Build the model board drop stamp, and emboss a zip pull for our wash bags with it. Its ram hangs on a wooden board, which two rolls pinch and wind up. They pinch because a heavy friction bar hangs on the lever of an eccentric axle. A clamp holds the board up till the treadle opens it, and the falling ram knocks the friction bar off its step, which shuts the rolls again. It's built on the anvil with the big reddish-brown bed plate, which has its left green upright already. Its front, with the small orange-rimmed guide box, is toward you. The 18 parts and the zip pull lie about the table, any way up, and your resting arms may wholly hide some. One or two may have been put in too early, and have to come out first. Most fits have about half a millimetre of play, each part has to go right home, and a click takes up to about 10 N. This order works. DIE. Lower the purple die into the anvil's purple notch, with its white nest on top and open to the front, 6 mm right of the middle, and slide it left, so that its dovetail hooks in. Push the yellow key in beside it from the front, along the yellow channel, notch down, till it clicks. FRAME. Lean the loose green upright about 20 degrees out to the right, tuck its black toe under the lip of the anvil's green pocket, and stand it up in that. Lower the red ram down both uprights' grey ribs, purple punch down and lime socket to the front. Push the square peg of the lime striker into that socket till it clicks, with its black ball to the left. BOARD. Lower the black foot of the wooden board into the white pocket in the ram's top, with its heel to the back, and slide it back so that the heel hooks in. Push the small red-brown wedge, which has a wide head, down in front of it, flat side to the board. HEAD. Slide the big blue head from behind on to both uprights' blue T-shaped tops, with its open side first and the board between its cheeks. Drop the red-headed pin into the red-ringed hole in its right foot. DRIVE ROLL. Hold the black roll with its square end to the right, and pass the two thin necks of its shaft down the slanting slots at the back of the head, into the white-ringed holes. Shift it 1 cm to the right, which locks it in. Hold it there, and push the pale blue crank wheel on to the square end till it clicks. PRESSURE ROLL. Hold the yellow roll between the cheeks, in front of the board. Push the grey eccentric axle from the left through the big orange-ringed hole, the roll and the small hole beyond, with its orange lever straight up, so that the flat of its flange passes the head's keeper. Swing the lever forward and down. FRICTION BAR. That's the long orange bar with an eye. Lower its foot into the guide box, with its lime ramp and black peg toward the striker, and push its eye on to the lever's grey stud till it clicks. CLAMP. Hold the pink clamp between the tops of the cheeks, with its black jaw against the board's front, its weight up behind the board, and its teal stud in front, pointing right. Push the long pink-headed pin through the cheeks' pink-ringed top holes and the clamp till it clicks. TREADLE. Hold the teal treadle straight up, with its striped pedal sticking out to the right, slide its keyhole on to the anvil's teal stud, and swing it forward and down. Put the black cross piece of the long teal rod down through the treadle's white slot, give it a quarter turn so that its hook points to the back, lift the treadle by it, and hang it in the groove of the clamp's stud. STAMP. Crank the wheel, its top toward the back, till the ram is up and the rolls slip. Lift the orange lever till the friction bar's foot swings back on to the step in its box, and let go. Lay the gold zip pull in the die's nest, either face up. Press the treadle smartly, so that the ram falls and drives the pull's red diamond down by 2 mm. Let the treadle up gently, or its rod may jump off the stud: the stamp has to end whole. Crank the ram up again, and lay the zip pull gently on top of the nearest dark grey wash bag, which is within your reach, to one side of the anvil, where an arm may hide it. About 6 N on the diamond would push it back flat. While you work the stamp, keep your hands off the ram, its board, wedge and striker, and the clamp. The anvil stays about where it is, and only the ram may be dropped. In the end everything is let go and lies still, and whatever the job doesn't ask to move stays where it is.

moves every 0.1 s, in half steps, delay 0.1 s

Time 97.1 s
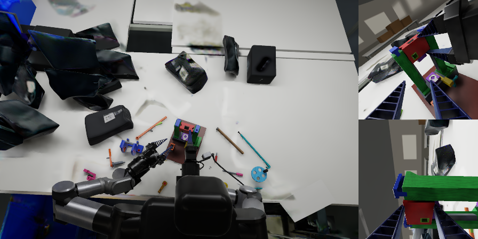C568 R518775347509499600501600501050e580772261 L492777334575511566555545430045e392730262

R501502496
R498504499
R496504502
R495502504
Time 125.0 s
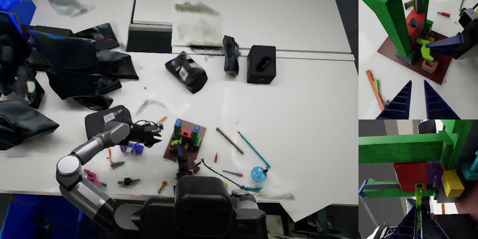C568 R504800341491500600498600500008e574774257 L481791343568573510515499401024e402712285

R499500504
R501500506
R503500507
R503500507
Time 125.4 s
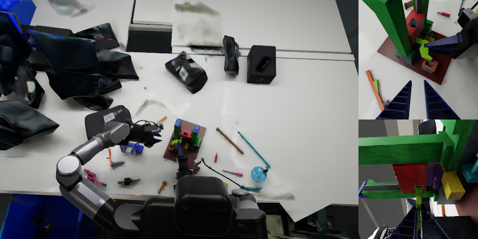C568 R504800342491500600498600500008e574774257 L481791343568573509515499401024e402712285

R503500507
R503500507
R503500507
R503500507
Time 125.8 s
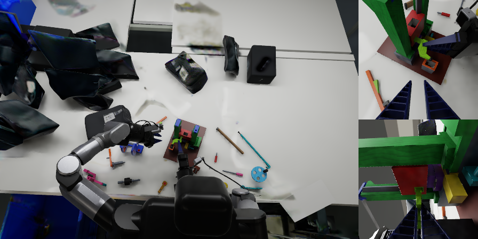C568 R504800343491500600498600500008e574774258 L481791343568573509515499401024e402712285

R501500506e503494514
Re501496513
hold
hold
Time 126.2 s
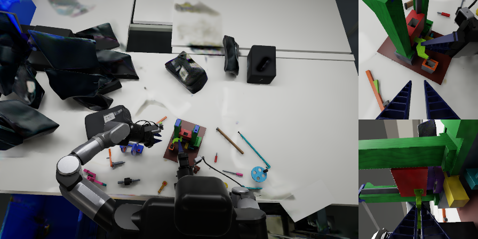C568 R504800344491500600498600500008e574773260 L481791343568573509515499401024e402712285

hold
R502500504
R505500508
R504500512
R504500512
R506500513
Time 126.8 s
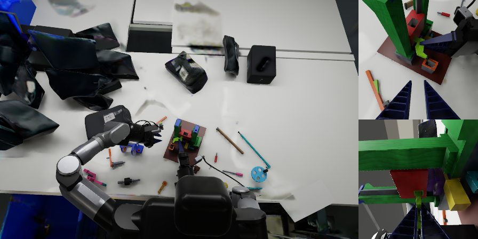C568 R505801345491499600498600500008e574773260 L481791343568573509515499401024e402712285

R506498513
R506498516
R506500516
R505500510
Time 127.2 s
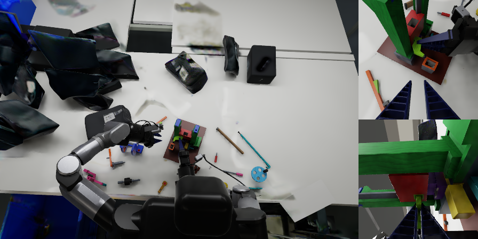C568 R506801347491500600498600500008e575773261 L481791343568573509515499401024e402712285

R503498507
R502498504
R502500504
R502500504
R502498504
R502498504
R502500504
R502500504500500500514
R502498504500500500512
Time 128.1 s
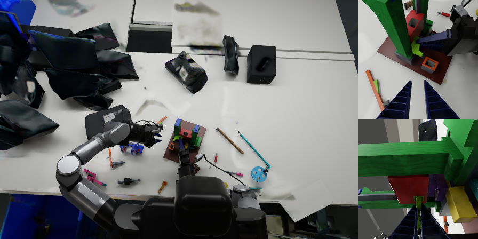C568 R506801348491499600498600500009e575772261 L481791343568573509515499401024e402712285

R502498504500500500509
hold
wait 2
R501500479
R503500459
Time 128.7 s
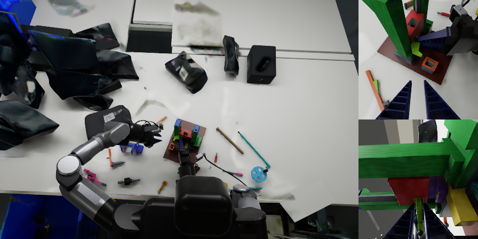C568 R506800348491499600498600501018e575772261 L481791343568573509515499401024e402712285

R502504446
R502504446
R520490463495504504500
R535476475493508507500
